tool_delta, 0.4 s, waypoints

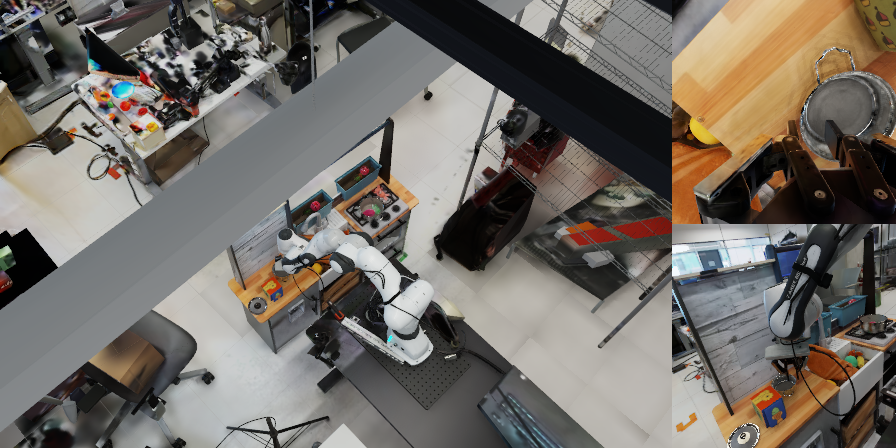R -218 2946 1502, 0 100 1, -100 0 -1, 34. Camera 3153, 1 86 51, 100 -1 0

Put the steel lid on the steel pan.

R582559419501502528500
